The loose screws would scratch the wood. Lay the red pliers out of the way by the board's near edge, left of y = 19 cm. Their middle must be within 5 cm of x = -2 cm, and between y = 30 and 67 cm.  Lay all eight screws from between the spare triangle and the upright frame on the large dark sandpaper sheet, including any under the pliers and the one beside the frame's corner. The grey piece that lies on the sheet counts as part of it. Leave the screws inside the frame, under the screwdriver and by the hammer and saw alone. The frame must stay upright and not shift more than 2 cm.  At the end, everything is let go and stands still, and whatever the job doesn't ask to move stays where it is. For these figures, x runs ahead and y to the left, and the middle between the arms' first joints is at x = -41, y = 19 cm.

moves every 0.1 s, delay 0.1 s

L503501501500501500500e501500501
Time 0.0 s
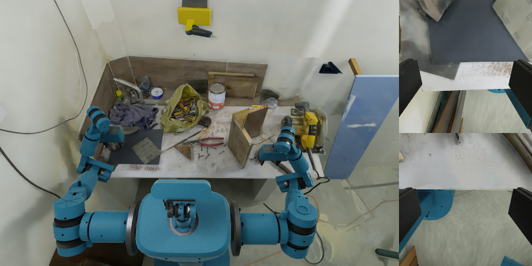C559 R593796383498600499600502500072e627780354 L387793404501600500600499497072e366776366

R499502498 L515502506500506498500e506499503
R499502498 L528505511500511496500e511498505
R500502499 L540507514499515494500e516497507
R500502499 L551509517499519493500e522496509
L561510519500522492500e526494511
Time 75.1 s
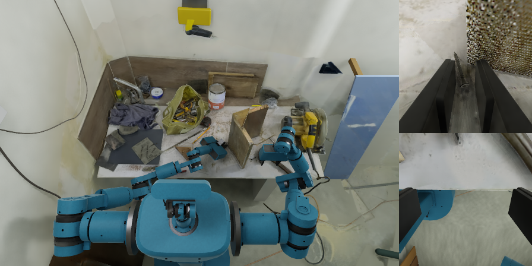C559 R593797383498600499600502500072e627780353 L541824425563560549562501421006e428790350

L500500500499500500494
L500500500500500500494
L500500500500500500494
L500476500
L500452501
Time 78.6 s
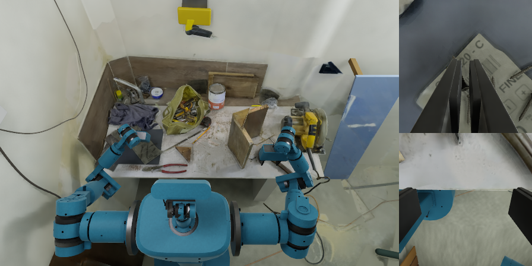C559 R593797383498600499600502500072e627780353 L415815428504593536599500489006e373790357

hold
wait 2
L500506500
L500512500
L499512500
L499506500499500500514
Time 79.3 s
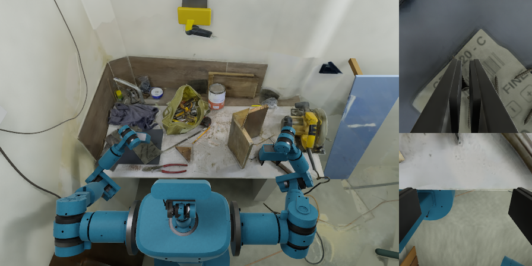C559 R593797383498600499600502500072e627780353 L415819428504593536599500488006e373791355

L500502500500500500512
L500500500500500500506
hold
hold
hold
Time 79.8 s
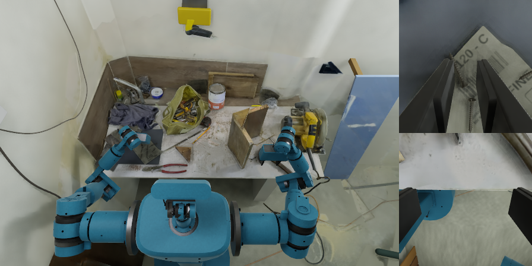C559 R593797383498600499600502500072e627780353 L415819428504593535599500488017e373791356

L500493500
L500486500
L504471501500500500532
L508459501500500500532
L510454502501500500520
L510454501
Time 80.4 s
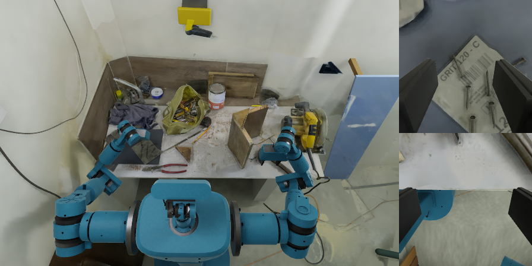C559 R593797383498600499600502500072e627780353 L417804428503594535599501488049e376785362

L506473501
L503492501
hold
hold
hold
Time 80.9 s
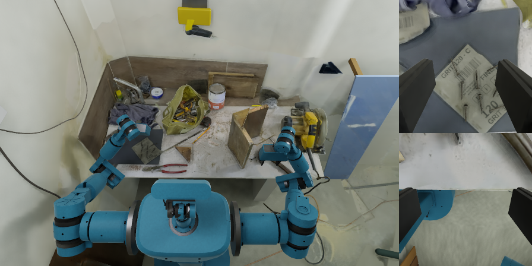C559 R593797383498600499600502500072e627780353 L419797428503593536599501488049e379780366

hold
hold
hold
hold
hold
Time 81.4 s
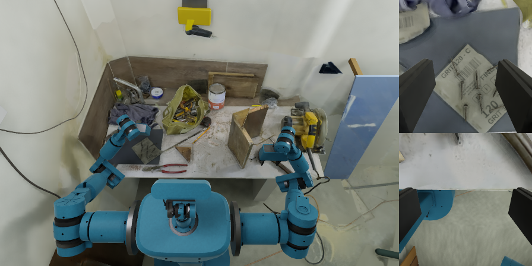C559 R593797383498600499600502500072e627780353 L419797428503593536599501488049e379780366

hold
hold
hold
hold
hold
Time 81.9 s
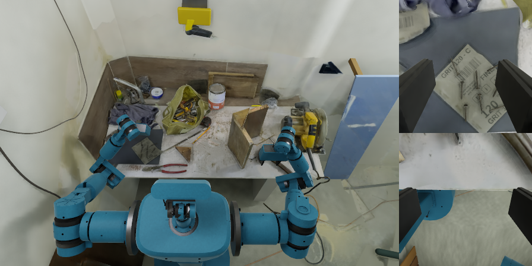C559 R593797383498600499600502500072e627780353 L419797428503593536599501488049e379780366

done
